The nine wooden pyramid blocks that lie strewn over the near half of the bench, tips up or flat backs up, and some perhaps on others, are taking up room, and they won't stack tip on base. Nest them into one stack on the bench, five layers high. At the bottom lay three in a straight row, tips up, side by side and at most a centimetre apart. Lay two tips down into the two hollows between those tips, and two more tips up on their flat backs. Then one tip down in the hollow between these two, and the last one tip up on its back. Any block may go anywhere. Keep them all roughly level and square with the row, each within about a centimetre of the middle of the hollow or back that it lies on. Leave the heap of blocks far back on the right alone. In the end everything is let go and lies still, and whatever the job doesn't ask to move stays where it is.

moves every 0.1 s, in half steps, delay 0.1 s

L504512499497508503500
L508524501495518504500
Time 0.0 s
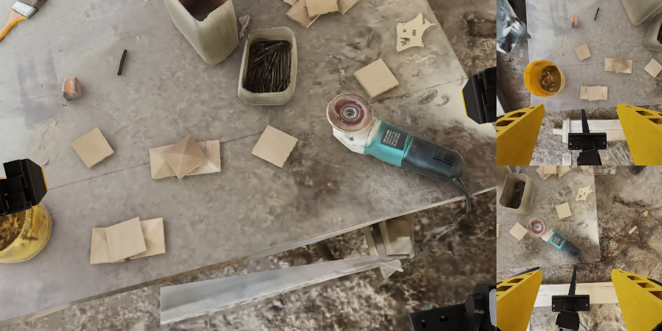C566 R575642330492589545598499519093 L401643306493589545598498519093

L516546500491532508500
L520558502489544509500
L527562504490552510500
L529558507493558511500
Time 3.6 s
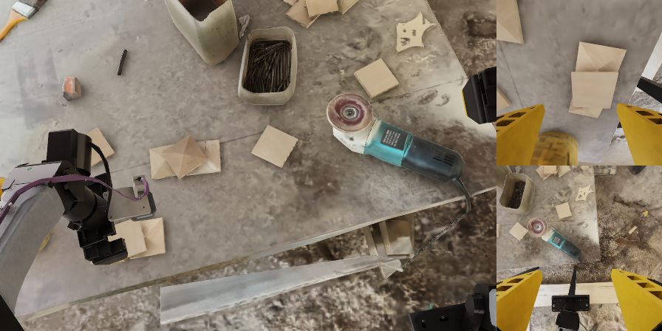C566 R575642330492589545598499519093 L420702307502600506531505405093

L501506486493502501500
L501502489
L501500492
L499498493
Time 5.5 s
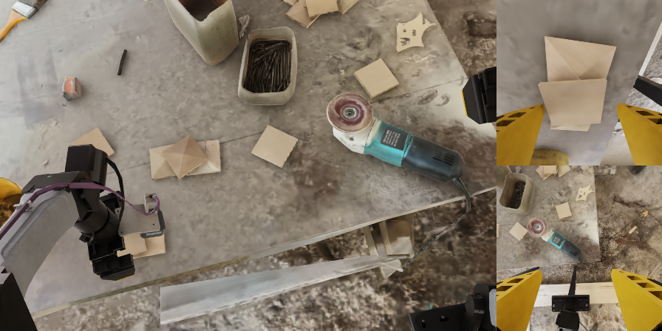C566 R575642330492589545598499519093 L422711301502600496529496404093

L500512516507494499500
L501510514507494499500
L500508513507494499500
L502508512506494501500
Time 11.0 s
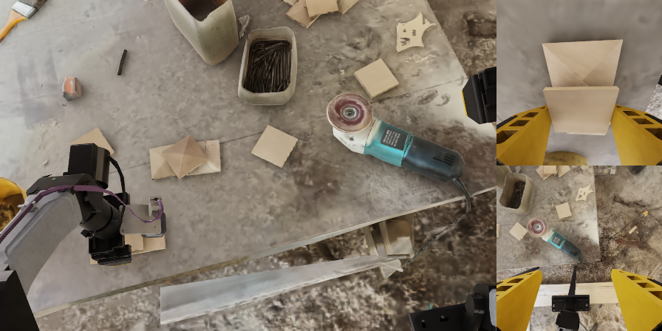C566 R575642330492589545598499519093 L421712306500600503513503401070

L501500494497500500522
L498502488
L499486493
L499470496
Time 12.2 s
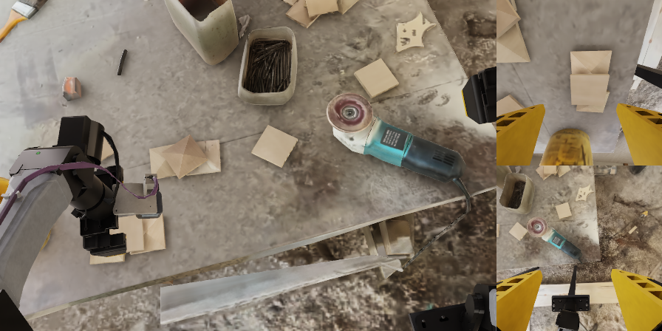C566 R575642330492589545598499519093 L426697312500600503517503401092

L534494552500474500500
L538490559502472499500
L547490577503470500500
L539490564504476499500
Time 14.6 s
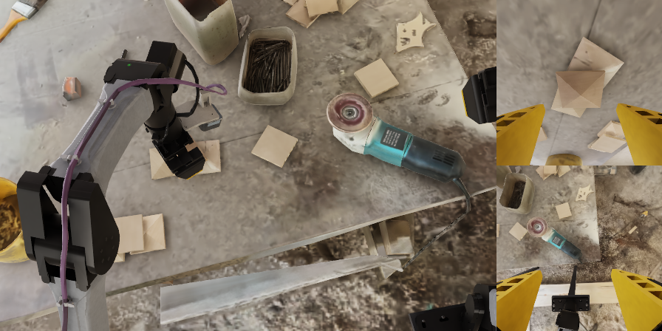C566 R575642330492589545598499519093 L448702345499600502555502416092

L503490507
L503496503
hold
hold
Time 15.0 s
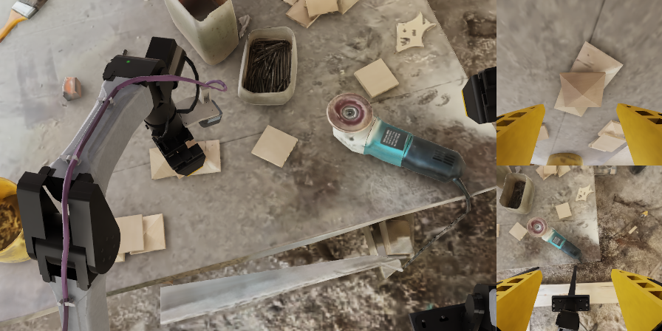C566 R575642330492589545598499519093 L448701346500600503555503416092

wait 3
L500516500499498498500
L500534500496498498500
R488508502500496500500 L500548500
R475516505500494500500 L501556502496498495500
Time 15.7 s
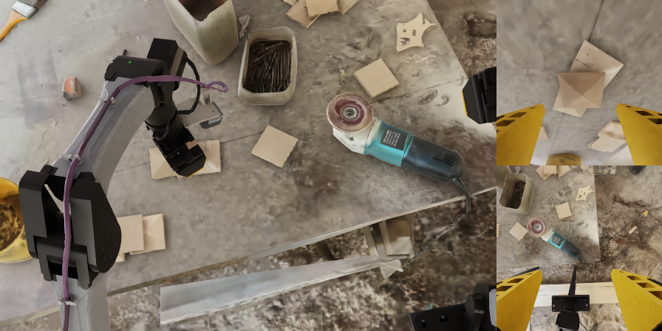C566 R575642330492589544598499519093 L448704345499600501555501416092

R454530509500488500500 L501550502
R442536514502484499500 L502540506
R437536518504484499500 L503526507503498495500
R438534519507486499500 L503520507503498495500
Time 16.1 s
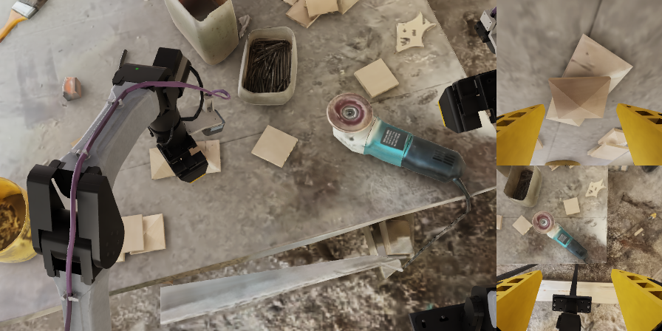C566 R566649331487591540596501529093 L448708345499600499555500417092

R438532522507486499500 L501518504
R436532523507486499500 L501518502
R438532525507486499500 L501518502
R436538526506486501500 L501516502
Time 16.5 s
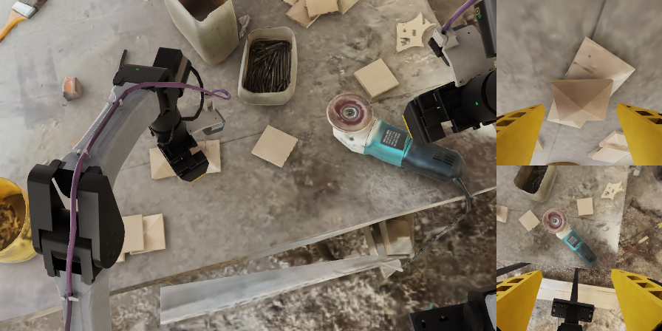C566 R557654332484591539592500538093 L448709345499600500555500417092

R435542527504486499500 L501512502
R433544529503486500500 L503508503
R432542527504486499500 L503504503
R433544529504486499500
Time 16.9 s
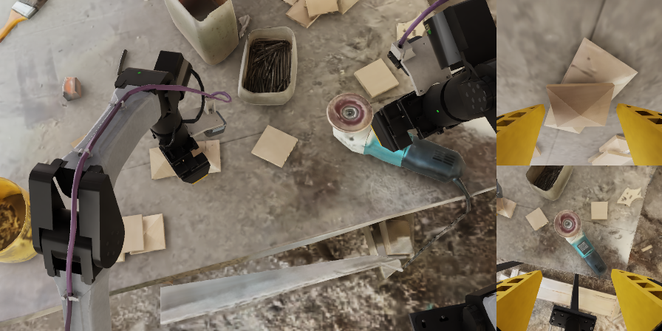C566 R545662334479591536587500549093 L449711346501600500555500417092

R432544527504484499500 L500502500500500500460
R432544527503484500500 L499502498500500500460
R431544526503484500500 L497502497498500501460
R429544524503484500500 L497502497498500501460
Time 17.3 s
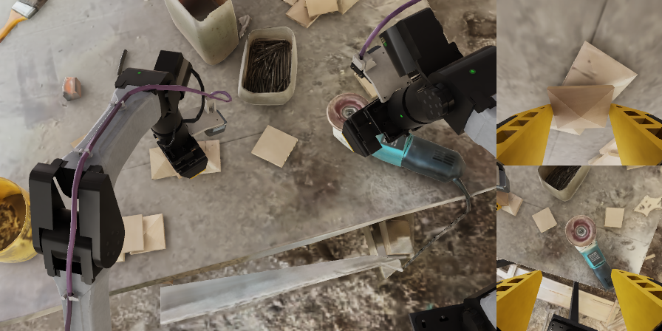C566 R535669337476591534582500557093 L449711346501600501555500417070

R430546521503482500500 L497486497498500501460
R430546521503482500500 L499468498498500501460
R428548520503480500500 L497442500
R427548521503478500500 L497414500
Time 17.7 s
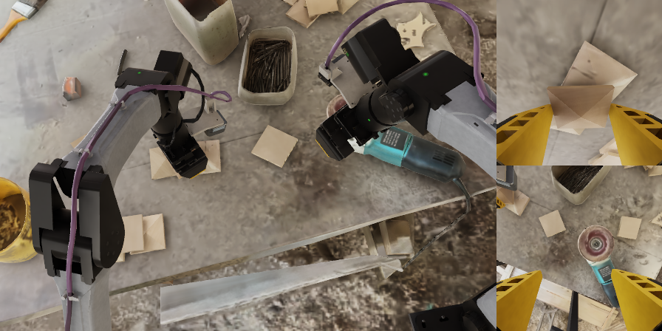C566 R525676340474591531577500564093 L449710346501600500555500417070

R425546519503478500500 L497400500
R424544521504478502500 L495400491
R427534521505478503500 L493436454494510502490
R428524522507478505500 L494472420493522503490
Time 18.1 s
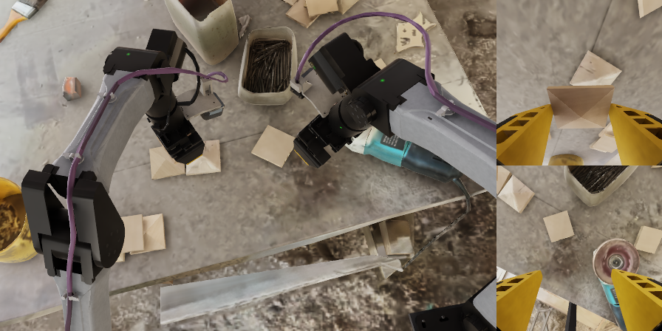C566 R516686341474593527571500571093 L450698348502600503555502417070

R434514523505480506500 L493490400493528503490
R432508521506480508500 L499476416507534499490
R433512519505480506500 L510464440522540495490
R433516516503480507500 L516468446525542495490
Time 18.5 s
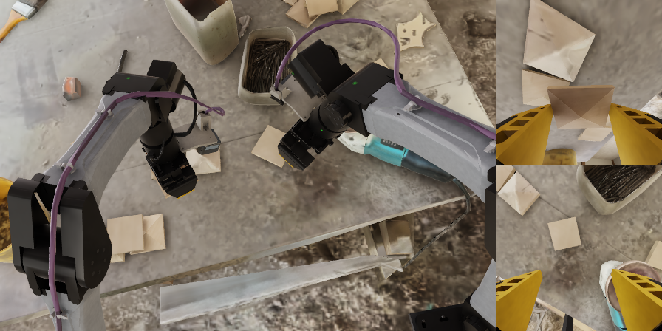C566 R510690343472592526566499575093 L447704331499600490548492413070

R436522516502480506500 L514478445522544495490
R440524515502480506500 L513486446520542496490
R445522514502480506500 L511488450520540496490
R452514508502484506500 L510482471520532496490
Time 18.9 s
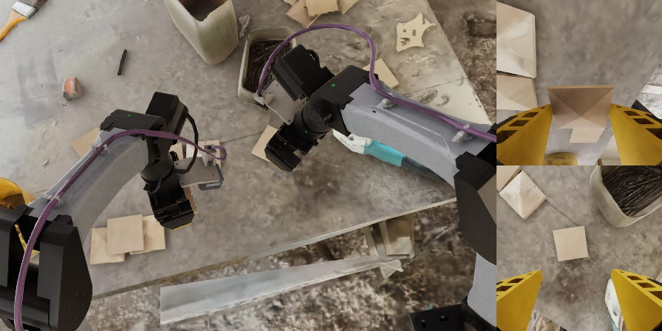C566 R503696345470593523560500580093 L447706315499600493531493405070

R459512507502484506500 L510484487520528496490
R464510506503486507500 L509490498517522496490
R465512508503486507500 L508496494516520497490
R467514507502488506500 L507494497514518499490
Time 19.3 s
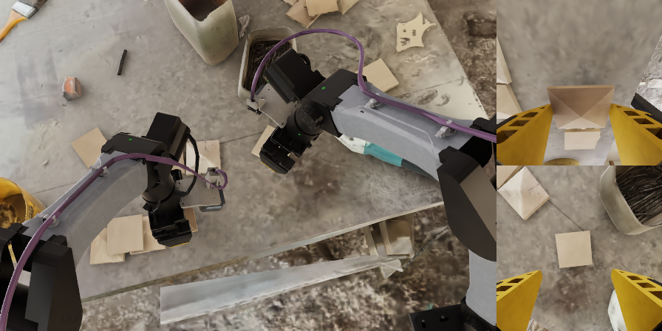C566 R500698345469592522557500582093 L448709311500600495523495403070

R471514503501488504500 L510488500516516497490
R473514501501488504500 L509482505516514497490
R473510501501488504500 L509482505516514497490
R474510500501490504500 L508482504514514499490
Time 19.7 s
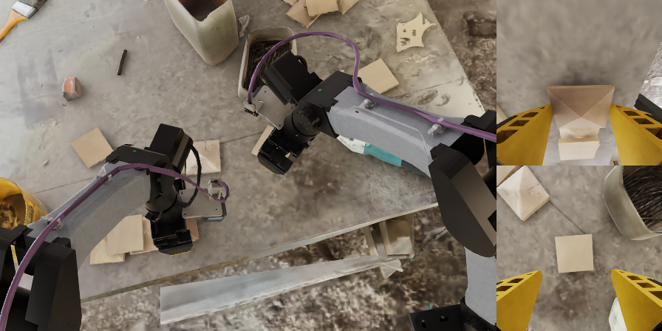C566 R499701346468592522554499584093 L448712309500600496520496402070

R474514500500490503500 L507486502513514500490
R476512499500490503500 L507486499512514498490
R479508499498492504500 L507486502509512498490
R479502499499492506500 L507486502509510498490
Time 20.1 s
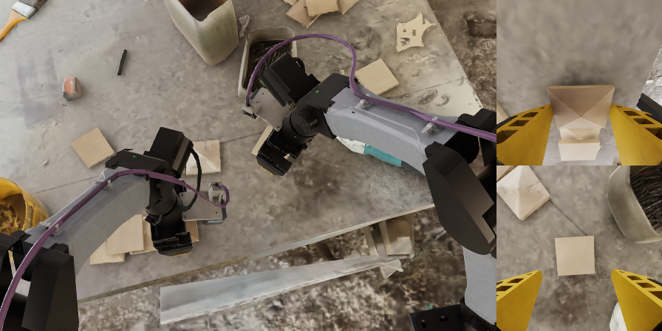C566 R498702346468592521553499585093 L448712309500600498518498402070

R479500499501492504500 L507486502507510499490
R480500501501492504500 L507484502507510499490
R482500500501494504500 L507484502507510499490
R484500500500494503500 L507484502506508498490
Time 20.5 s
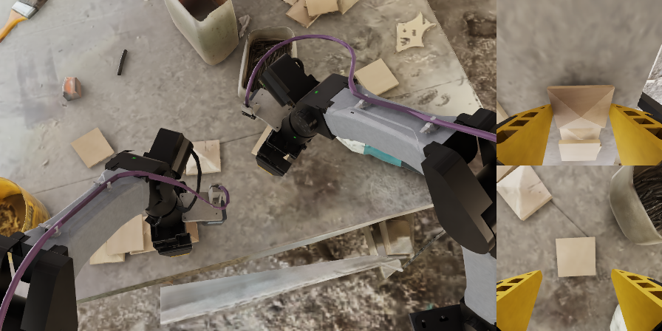C566 R497703346467592520552500586093 L448712309500600499515499401070

R487498500 L504484505506504498490
R491496502 L502486506
R497498500 L501490504
L500496503
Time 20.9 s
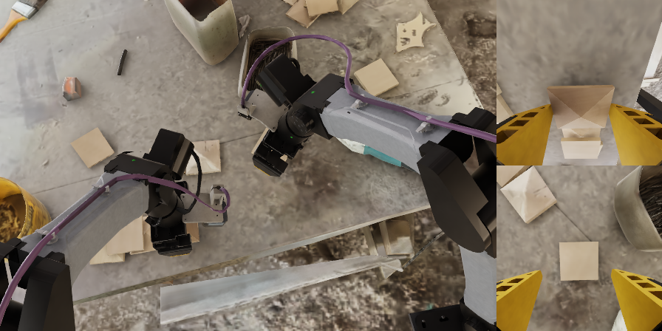C566 R496703346465592520550500587093 L449711309501600501513501401070

hold
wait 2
R494520508 L501510502498500501490
R485540517 L505520503
R485550517 L504522502
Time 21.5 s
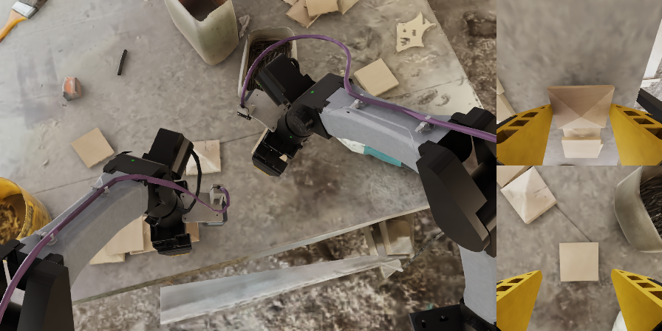C566 R495705347465592519550501587093 L449711309501600502513502401070

R490550510 L503524500
R495532507 L502524496
R497522503 L501524494495500504490
R503520497 L499524493494500505490
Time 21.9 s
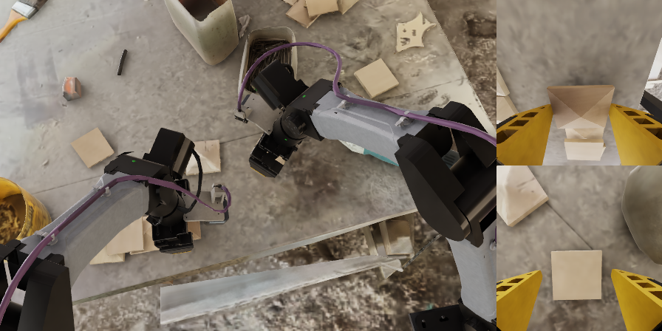C566 R493710349465592520550500587093 L450711310501600504513504401070

R506524492 L497524493494500505490
R511524488 L497522493494498505490
R513526487 L495524494494498505490
R513524487 L495520494494498505490
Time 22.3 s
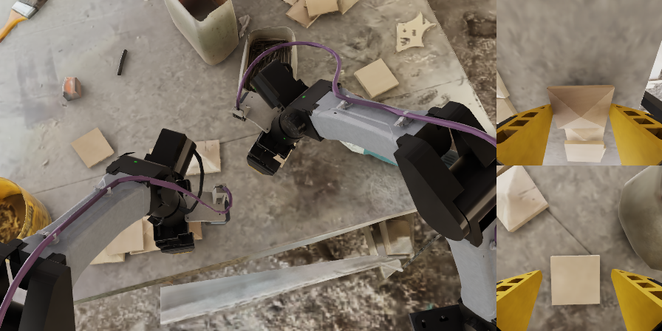C566 R492710350464591521550500587093 L450712310501600503512503401070

R513524487 L496514495
R510520490 L496506498
R506512495
R503506497
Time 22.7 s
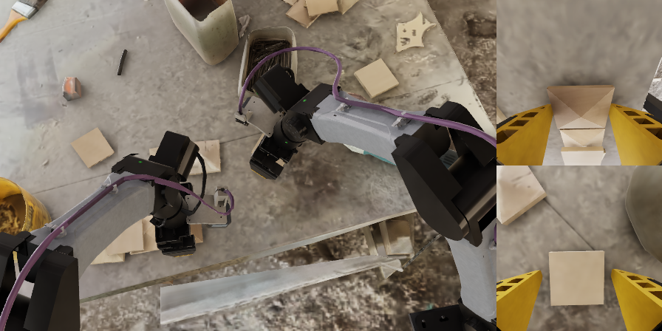C566 R493712348465592520550500587093 L450714309500600501512501401070

hold
R500500500501502502460 L498500501500498500525
R501500502500502500460 L498500501500500500525
R503500500500502500460 L498484501500500500522
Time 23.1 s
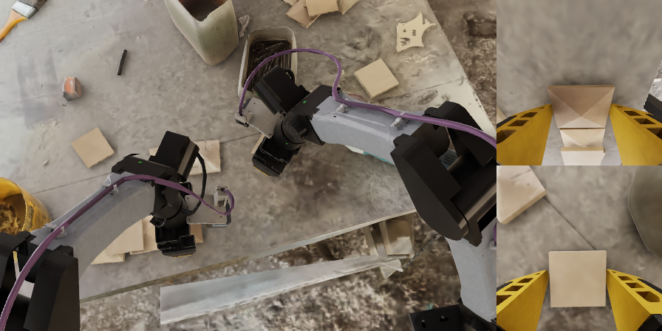C566 R493713348464591520549501587068 L450714310500600502512502401092

R504502499499502498460 L499470496
R504484499500502500460 L499442496
R504468499500502500460 L499414496
R506440501 L501394502
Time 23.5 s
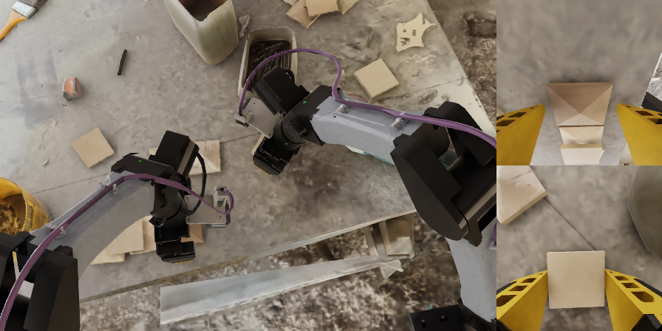C566 R493713348464591520549501587068 L449712309499600500512500401093

R506412501 L500386500
R503396503 L476404512
R498382507505502503490 L452424526
R498384507507502505490 L441442532
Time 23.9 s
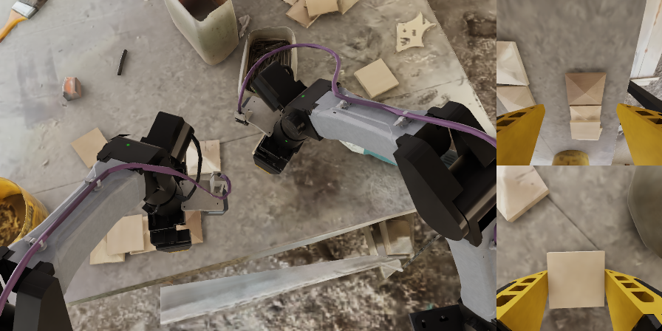C566 R494709347467593517549502587068 L450700312500600502513502401093

R501404504507502505490 L428454541497500500500
R503424503505502503490 L429468542496504501500
R503438503505502503490 L433476539494506499500
R477440488507494505490 L432474543494508499500
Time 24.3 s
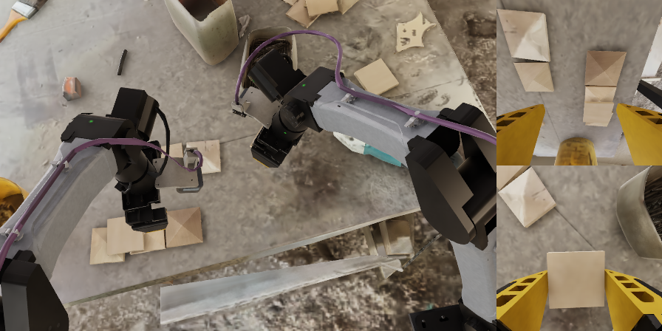C566 R494703347467593517549502587068 L439695320500600504517504402093

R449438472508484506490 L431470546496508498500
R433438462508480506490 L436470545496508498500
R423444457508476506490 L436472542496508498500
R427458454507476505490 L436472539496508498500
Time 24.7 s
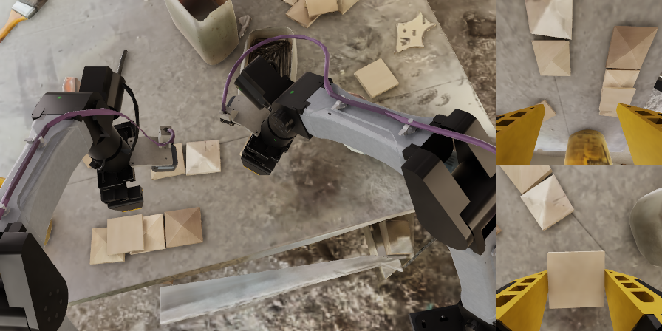C566 R485700341465592515542501591068 L427693330499600504518504402093

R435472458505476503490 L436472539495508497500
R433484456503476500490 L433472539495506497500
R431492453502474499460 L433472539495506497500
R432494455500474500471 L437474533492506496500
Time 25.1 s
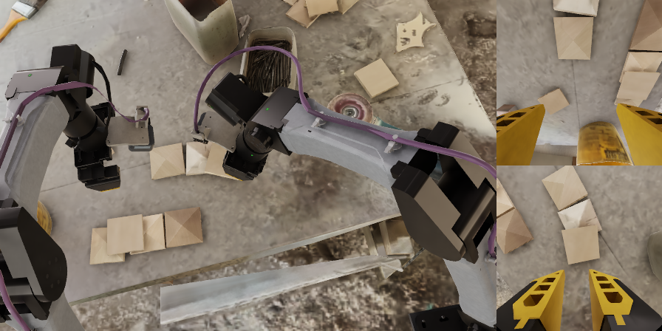C566 R475699333462592512530500595024 L417690340499600505519505402093

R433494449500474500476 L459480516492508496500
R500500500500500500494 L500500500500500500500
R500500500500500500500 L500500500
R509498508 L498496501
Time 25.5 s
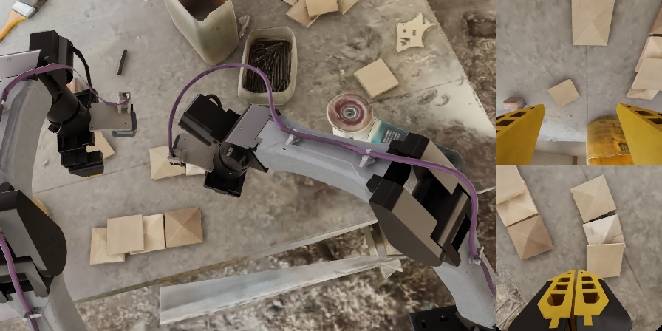C566 R469701328462592509522500597000 L412690343499600503519504402093

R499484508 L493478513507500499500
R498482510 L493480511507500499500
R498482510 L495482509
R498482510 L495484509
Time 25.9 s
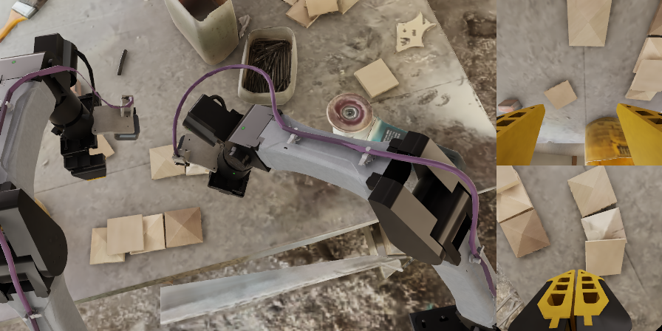C566 R470702328463592509523500597000 L412691343499600503519503402093

R510460518501506502521 L508486509506502501500
R522440524500510500521 L520488509504504499500
R531414529497516500540 L533492506503508500500
R543400534497520500539 L543496506503508500500
R551390531496522498527 L551498505503510500500
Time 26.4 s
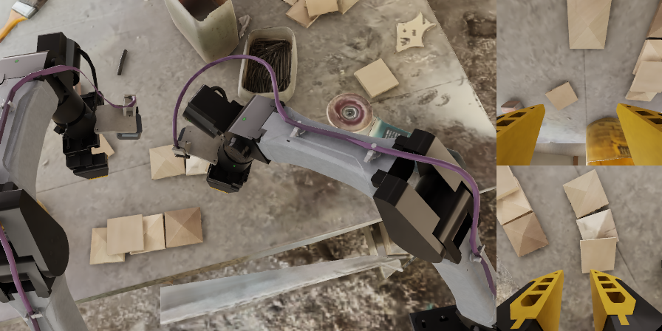C566 R471697331463593509526501596042 L415691343499600504517504402093

R545408517497518497508 L537500504503506500500
R552406517497518497530 L532502502502506499500
R560408520497520497529 L533504499
R571400530497522497515 L542508497500506500500
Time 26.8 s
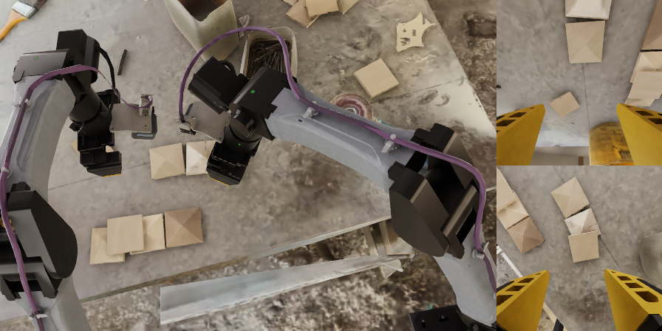C566 R476688335467594509535503594088 L421691344499600504512505401093

R560412526499520498500 L536508497
R567426528499518498505 L537510495499506498500
R577444528497518497505 L535512495497506500500
R587450535496520495500 L539514494497506500500
